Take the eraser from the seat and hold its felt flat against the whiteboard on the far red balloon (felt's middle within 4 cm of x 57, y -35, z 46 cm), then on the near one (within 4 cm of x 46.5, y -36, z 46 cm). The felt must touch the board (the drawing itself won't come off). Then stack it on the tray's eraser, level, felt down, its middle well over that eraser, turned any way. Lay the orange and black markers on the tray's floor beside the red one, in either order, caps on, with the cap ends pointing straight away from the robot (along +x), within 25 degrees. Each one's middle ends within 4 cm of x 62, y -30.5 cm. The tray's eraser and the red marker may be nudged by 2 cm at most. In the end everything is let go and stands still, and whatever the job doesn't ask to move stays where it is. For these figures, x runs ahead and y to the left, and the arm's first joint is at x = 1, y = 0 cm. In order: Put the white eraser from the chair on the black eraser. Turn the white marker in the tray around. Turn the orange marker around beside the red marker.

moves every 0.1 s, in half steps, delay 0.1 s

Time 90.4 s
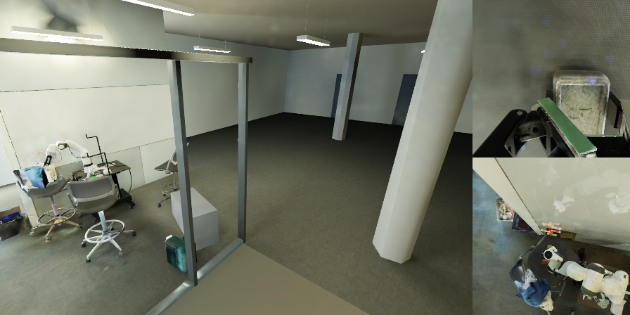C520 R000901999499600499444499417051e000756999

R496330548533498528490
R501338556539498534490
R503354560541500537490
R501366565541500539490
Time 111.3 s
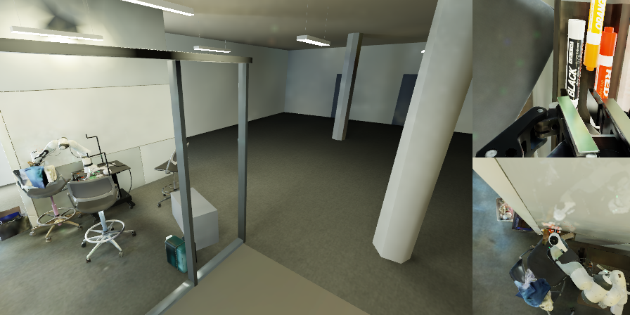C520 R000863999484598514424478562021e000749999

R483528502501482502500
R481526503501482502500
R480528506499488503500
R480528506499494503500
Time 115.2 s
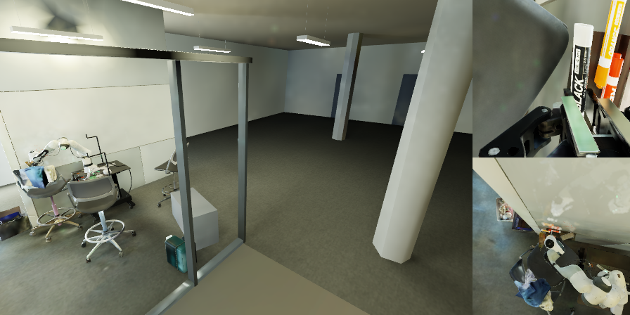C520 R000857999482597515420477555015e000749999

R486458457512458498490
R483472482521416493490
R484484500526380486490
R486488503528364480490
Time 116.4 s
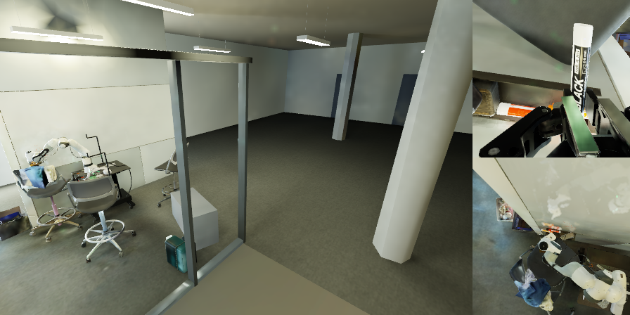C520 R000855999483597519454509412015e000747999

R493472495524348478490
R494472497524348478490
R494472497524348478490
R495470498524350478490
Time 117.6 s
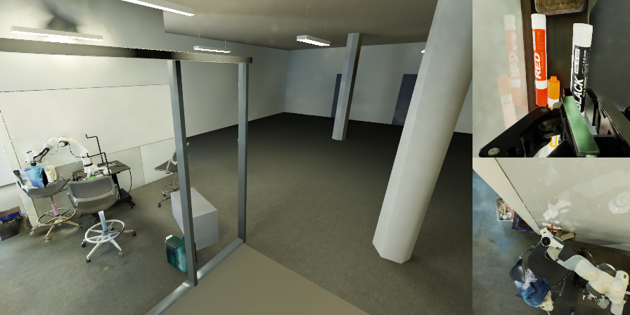C520 R000859999484597519573524436015e000747999

R481514499498490508490
R486510494497490506490
R486508494495490507490
R486502494495490507490
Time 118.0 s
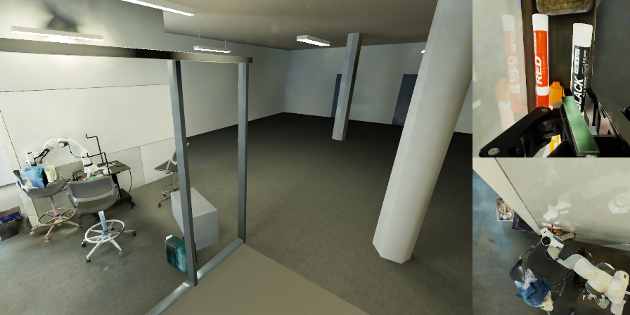C520 R000862999484597519573524436015e000749999

R486502494495492507490
R488504495495492507490
R489500492495492507490
R489498492495492507490
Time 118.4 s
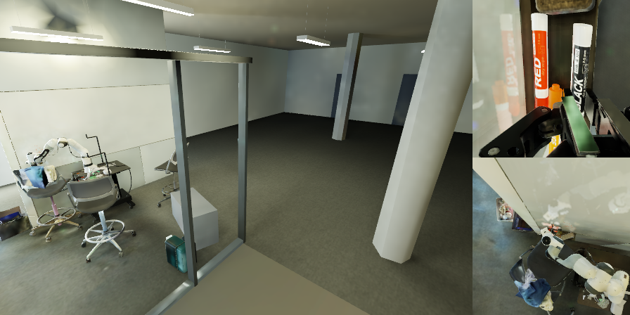C520 R000864999484597519573525436015e000749999

R489492492495492507490
R489490492495492507490
R489490492495492507490
R489490492495492507490
R493490495497492506490
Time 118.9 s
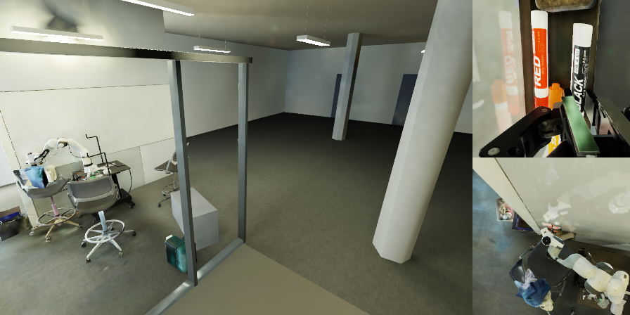C520 R000865999483597518573525437015e000750999

R496490497498494505490
R501490502
R505490502
R505492502
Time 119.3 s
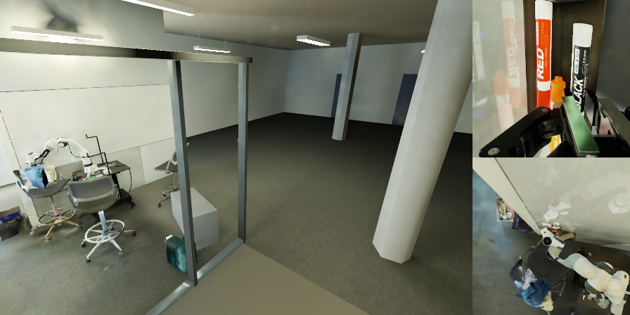C520 R000864999480597517575526439015e000749999

R504494503
hold
hold
hold
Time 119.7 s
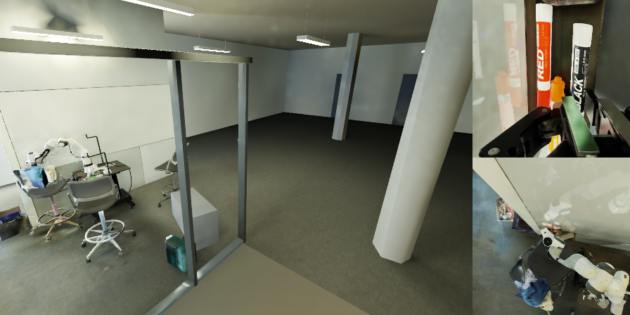C520 R000863999480597516575526439015e000748999

hold
hold
hold
R497502499500500500514
R497502499500500500509
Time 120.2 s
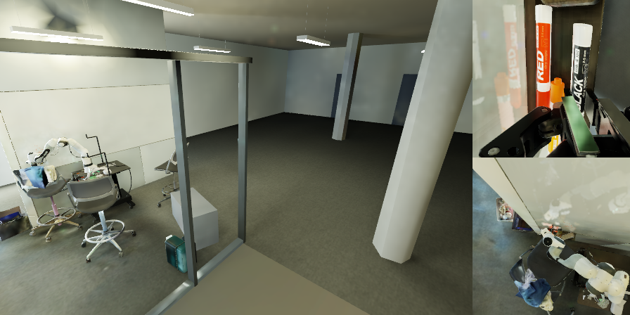C520 R000863999480597516575526439015e000748999

R497502499500500500509
hold
hold
hold
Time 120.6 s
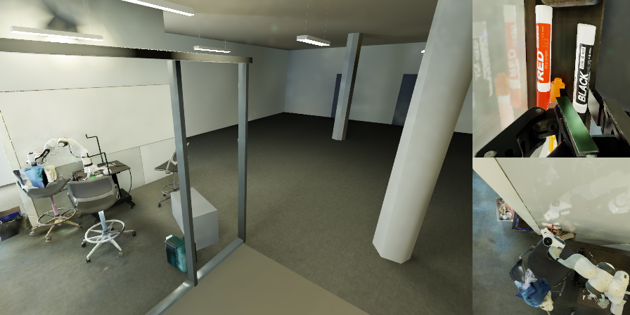C520 R000863999480597516575526439023e000748999

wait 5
R501478493
R503452485
R481450465506504506507
R466452450512506509507
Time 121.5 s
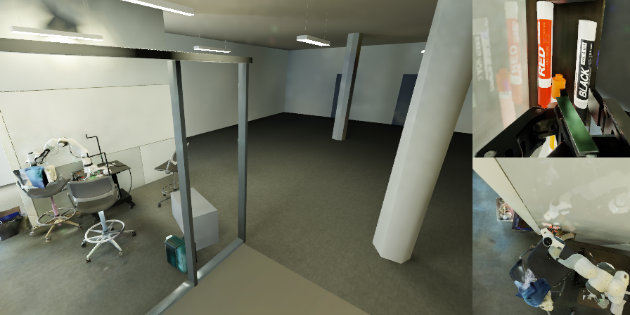C520 R000861999478596516575527439025e000748999

R467464452512508509500
R458486452515510510506
R454504461515512510506
R449512468515512510500
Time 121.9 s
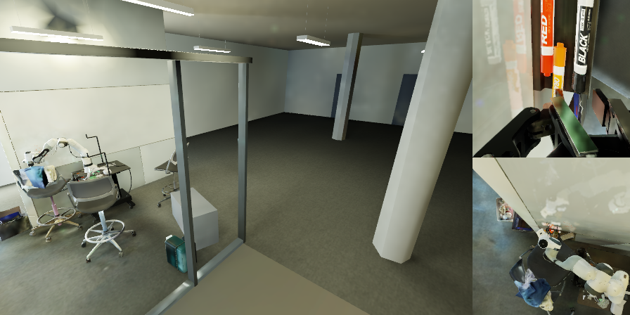C520 R000856999475595519573531439034e000750999

R452512474515510510500
R458506477514510509500
R467506486513508507500
R474506494509508504500
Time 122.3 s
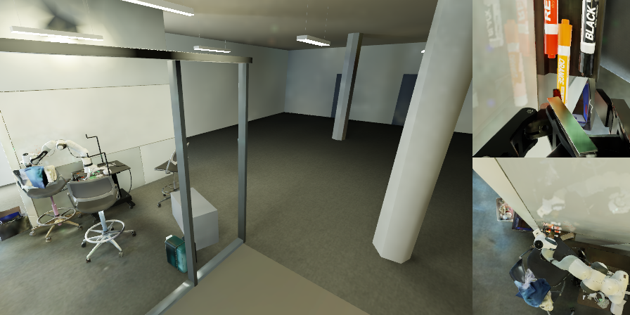C520 R000859999472593523570536439037e000757999

R479506500509508504500
R481508503506508503500
R484508504506506503500
R484508504506506503500
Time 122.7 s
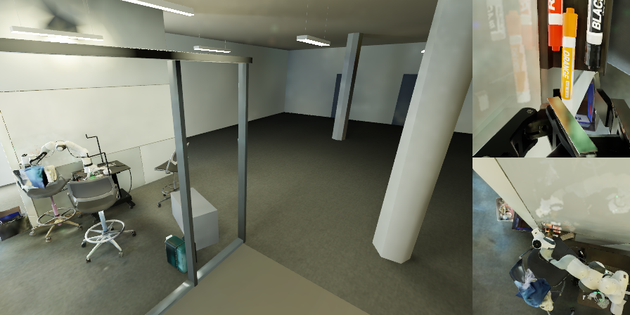C520 R000860999471592524569538439037e000761999

R488504504505506502500
R490502503505506502500
R495498503505506502500
R496496502505506502500
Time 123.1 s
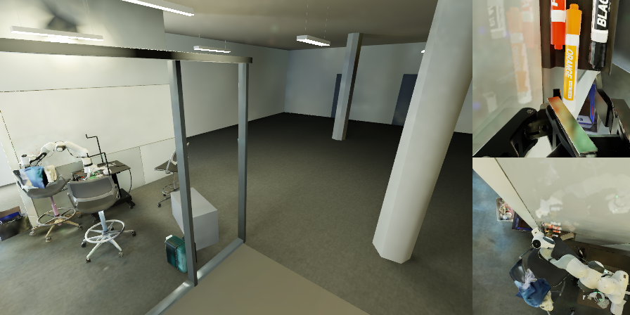C520 R000862999470592525569539439037e000763999

R499494503505506502500
R499494503505506502500
R499494503504506503500
hold
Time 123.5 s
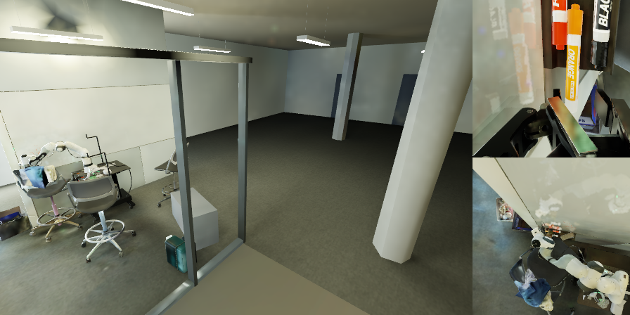C520 R000862999470592526568540439037e000763999

hold
hold
hold
hold
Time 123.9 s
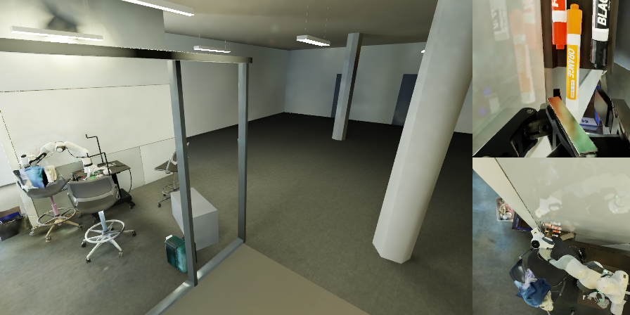C520 R000861999470591528567541438037e000764999

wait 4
R499508503
R496516505
R493524508
R491530509
R487532509
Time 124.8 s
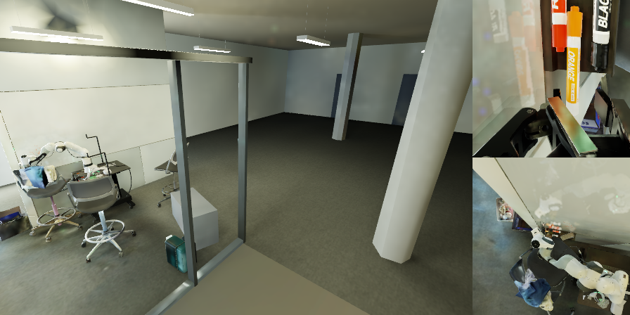C520 R000863999471591529567541438037e000765999

R483530507
R480530504
R479530502
R481522499
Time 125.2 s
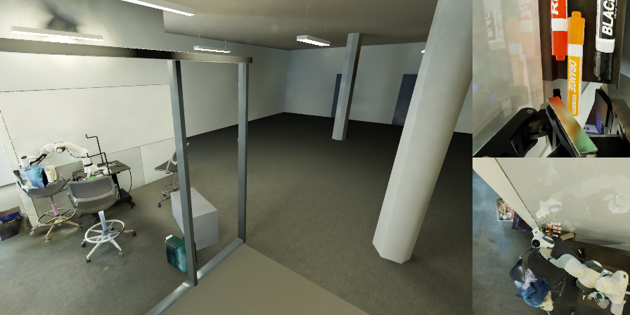C520 R000867999471591530567541438037e000766999

R484514495
R485508492495498503500
R486504491495498503500
R487502493494498501500
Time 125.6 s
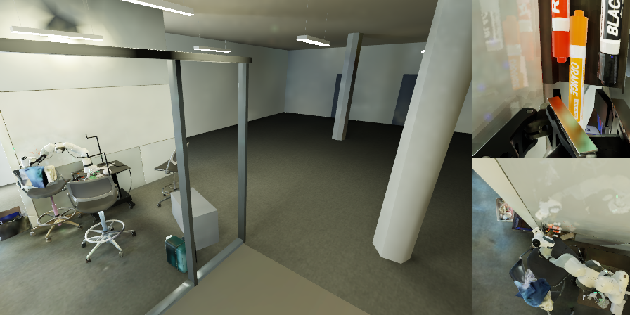C520 R000869999471591530567542438037e000768999

R489504492
R490504494496498500463
R496506493496498500463
R501506493497498499467
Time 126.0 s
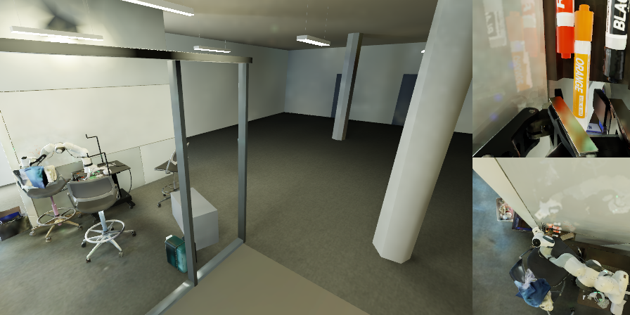C520 R000869999470591529566542438029e000768999

R503504494497498499476
R504502495499498498485
R505502497499498498485
R504502498499498498485
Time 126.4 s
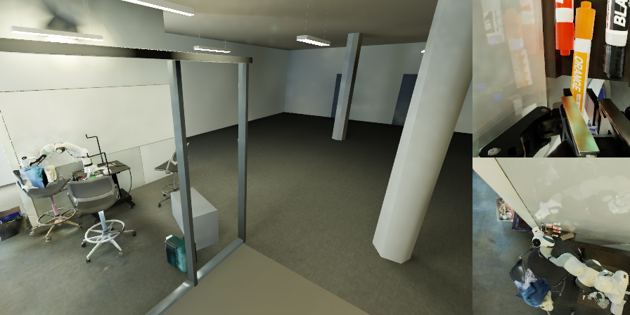C520 R000869999470591528567542438015e000769999

R504502498
R504502498
hold
hold
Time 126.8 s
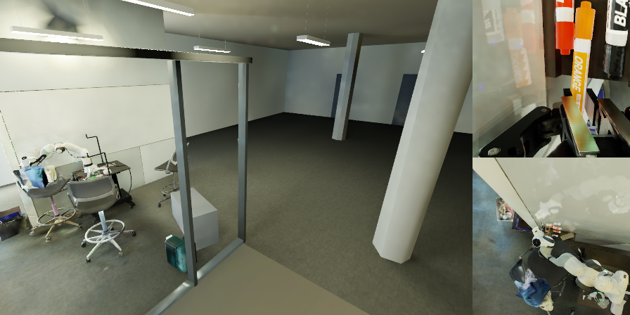C520 R000869999470591528567541439015e000769999

R511482494
R517464489
R542446484500502496490
R562428485
R587424492502502492490
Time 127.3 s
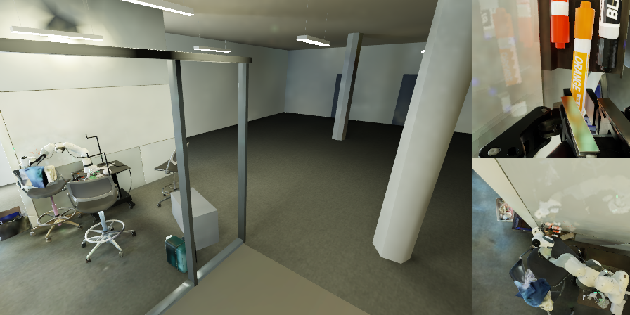C520 R000867999469591526568540438015e000767999

R606426499503504489490
R602438508505504488490
R608442515505506488490
R609444516506506490490
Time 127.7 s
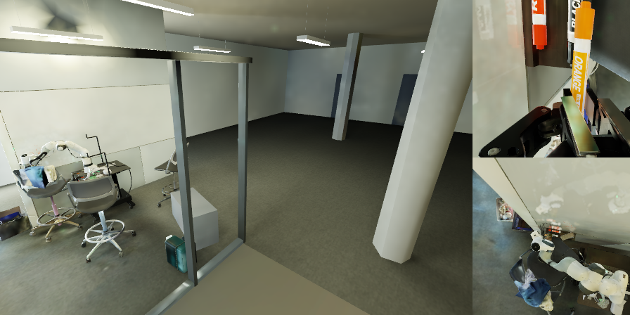C520 R000858999473593525570537439015e000758999

R599450519507506492490
R576462523495548507490
R553472526485590522490
R532480530478622530490
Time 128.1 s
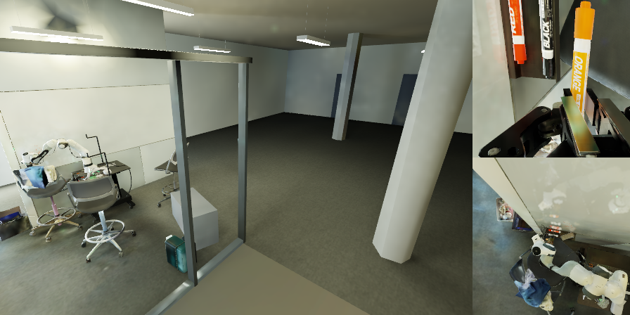C520 R000854999476594525564535432015e000751999

R522486529473638538490
R516486525471644538490
R512486523470646541490
R510488519471648543490
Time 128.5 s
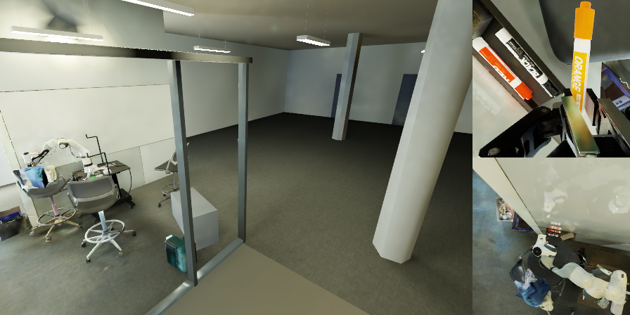C520 R000853999477594526503527404015e000750999

R507490517471648543490
R504494516469648544490
R501494515470648546490
R500494516470648546490
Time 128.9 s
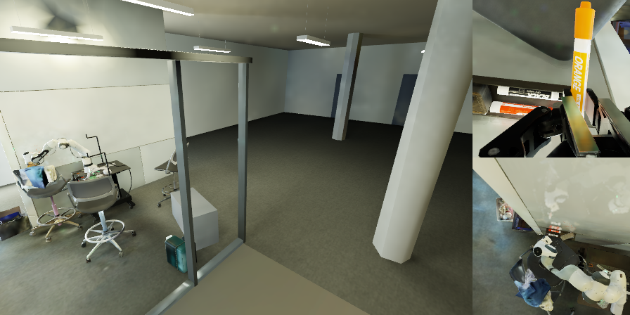C520 R000853999478594526427502431015e000750999

R499492514470648546490
R499492512470648546490
R499492512470648546490
R499490512470646546490
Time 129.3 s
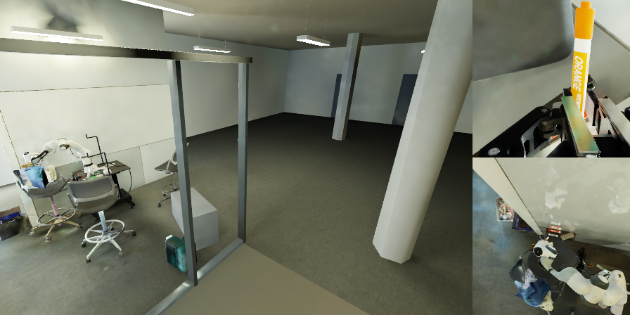C520 R000853999479594526402481489015e000752999

R499490512470646546490
R495494541480606534490
R492498570489564522490
R492498577498532513490e522500486
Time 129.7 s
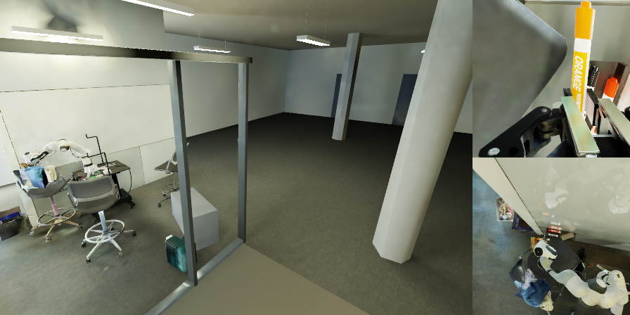C520 R000854999478594526420467550015e000754999

R492498591499518507490e520496491
R494498594501512506490
R494500594501506506490
R497498574
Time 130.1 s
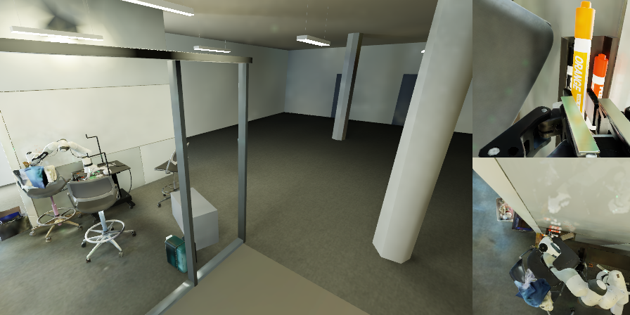C520 R000856999478594528427466559015e000755999

R497506563
R499512548
R497514540
R495516532
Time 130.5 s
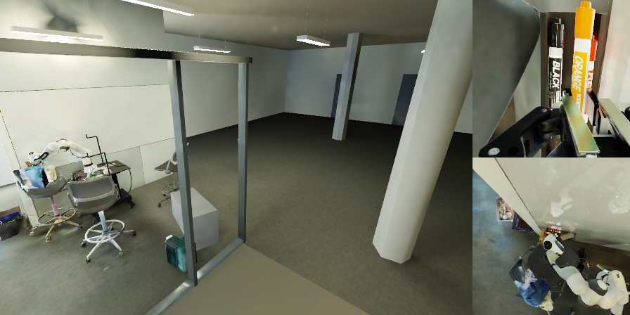C520 R000859999478593529428464559015e000754999

R494518522e496510493
R495516512e498512492
R497514506
R497510506
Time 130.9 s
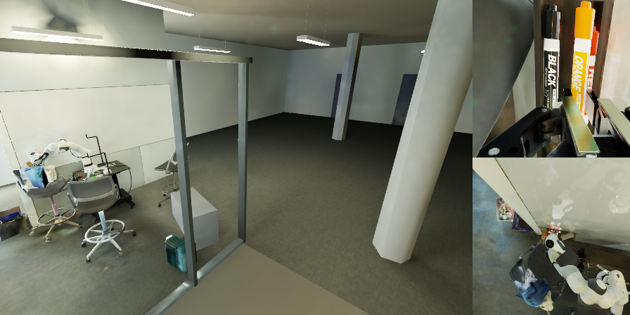C520 R000863999478593528428465560015e000756999

R497506506
R497506504
R497506504
R497506504
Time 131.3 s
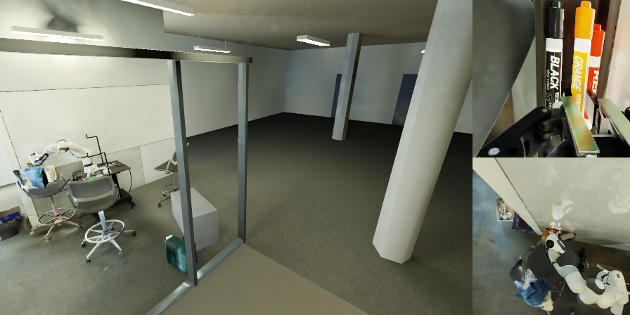C520 R000866999478593529428464559015e000757999

R497500504
R499496503
R500494500
R500494500
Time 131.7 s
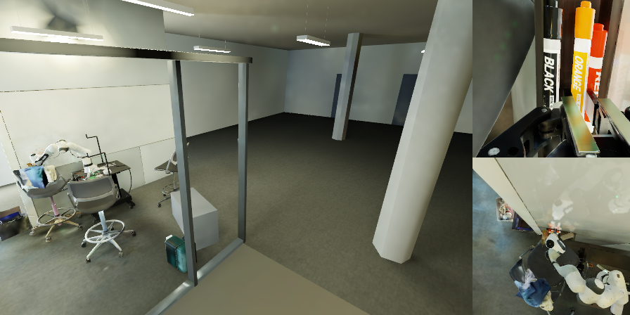C520 R000867999477593529428464559015e000758999

R500494500
R500494500
R500494500
R500494500
R500494500
R500494500
R501494502
R501494502
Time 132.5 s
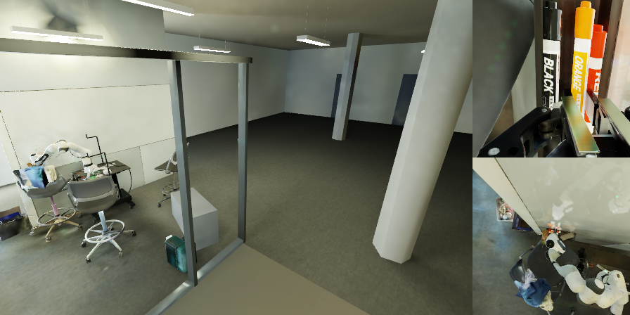C520 R000867999477593528428464559015e000758999

R503494501
R503496501
R503496501
R503496501
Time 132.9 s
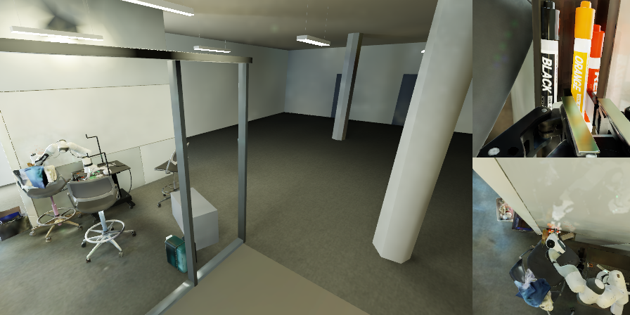C520 R000866999476593528428464560015e000758999

R503498501
hold
hold
R503500501502500499514
R503500501502500499510
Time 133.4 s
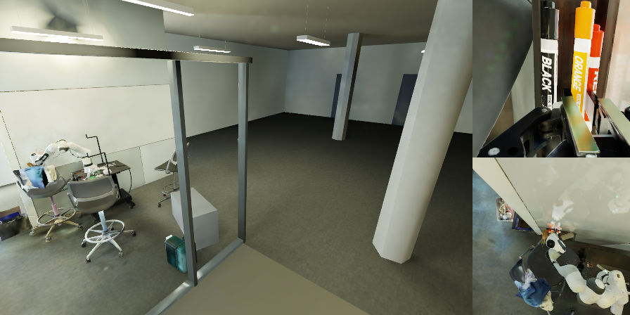C520 R000866999476593528428464560015e000757999

R502500499502500499510
hold
R505502497
R505502497
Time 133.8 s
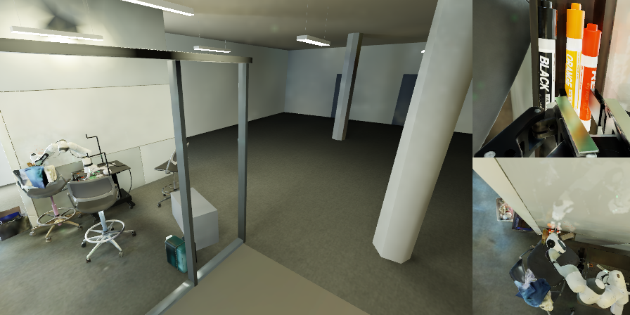C520 R000866999476593528428464560025e000757999

R504502498
R504502498
R504502498
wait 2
R510480493
R515456485
R530430470499500498512
R535408460498500501512
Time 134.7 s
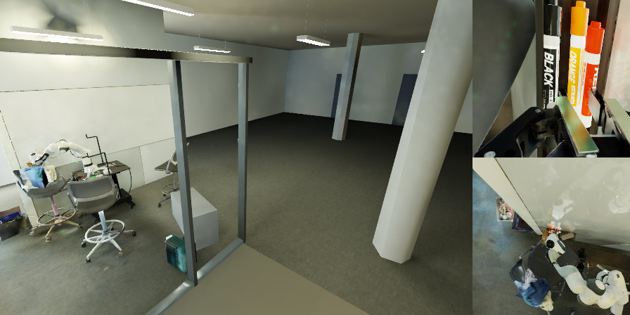C520 R000864999478593529427464558026e000756999

R550394455497502504533
R563390452497504504524
R575392450496504505540
R579394448495504503539
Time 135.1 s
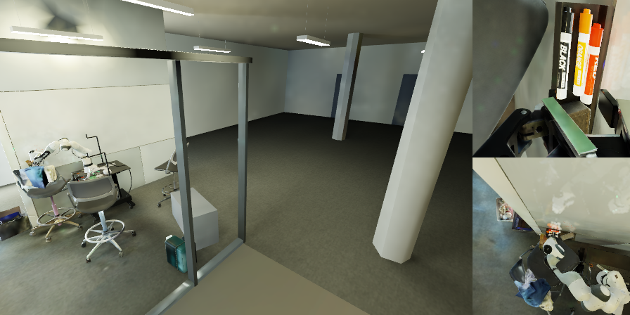C520 R000848999478593530426464557053e000749999

R556426465495504503530e565462515
R530456484495504503522e539480509
R505480502496506505513
R490494507497506506505
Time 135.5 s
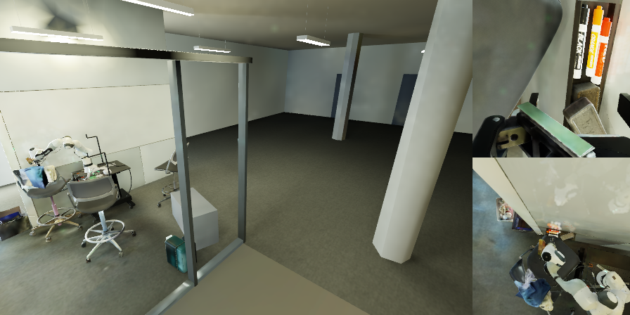C520 R000839999479593530426465557084e000744999

R485494506495506507500
R484492500495504507500
R485494492495502507500
R490496490496500505500
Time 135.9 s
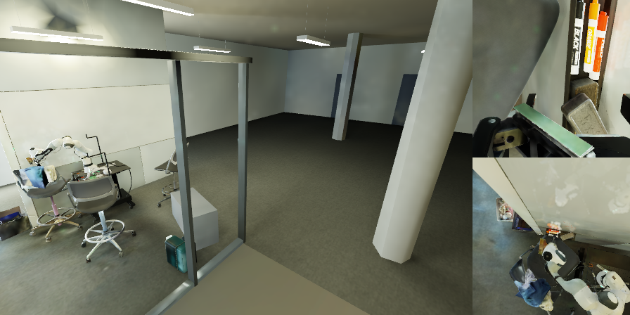C520 R000838999478593529428464559084e000743999

R493500492
R497500495
hold
hold
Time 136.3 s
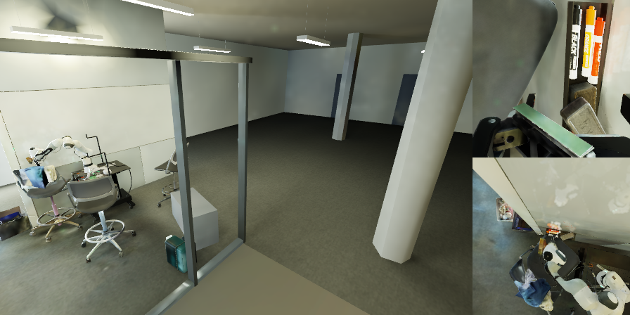C520 R000838999477593528428464560084e000743999

hold
hold
hold
hold
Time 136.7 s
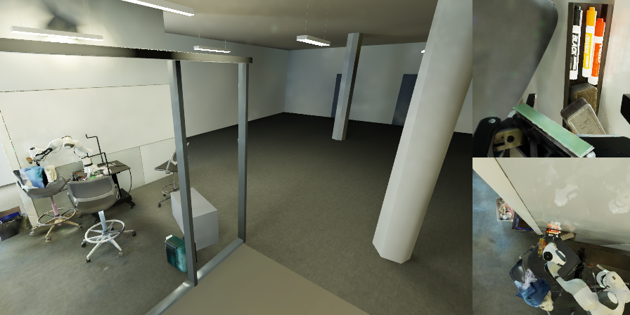C520 R000838999477593528428464560084e000743999

hold
hold
hold
hold
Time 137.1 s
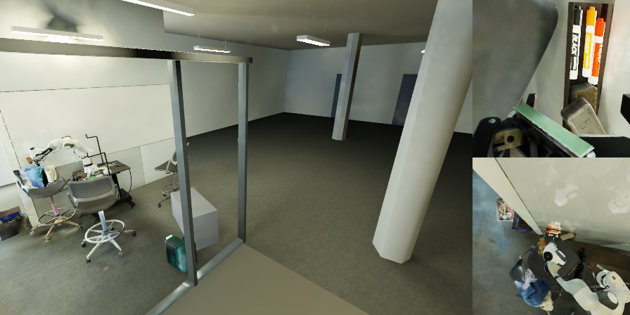C520 R000838999477593528428464560084e000743999

hold
hold
hold
hold
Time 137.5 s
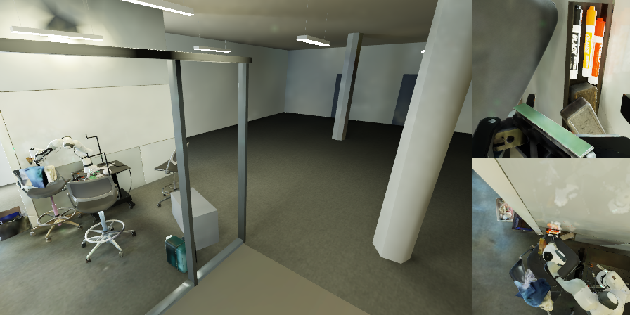C520 R000838999477593528428464559084e000744999

done
